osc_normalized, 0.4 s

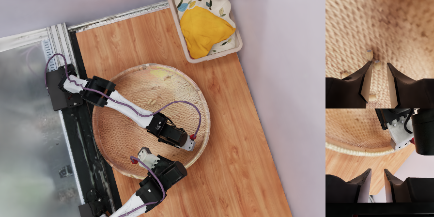R 340 -164 226, 28 38 -88, 69 55 46, 23. L 367 -40 33, 34 -24 -91, -62 -78 -2, 27. Camera 282 -125 1493, 6 14 -99, 96 -28 2

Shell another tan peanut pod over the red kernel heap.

[0.000, 0.000, 0.000, 0.000, 0.000, 0.000, 0.48, -0.076, 0.077, 0.157, -0.072, -0.015, -0.623, 0.38]
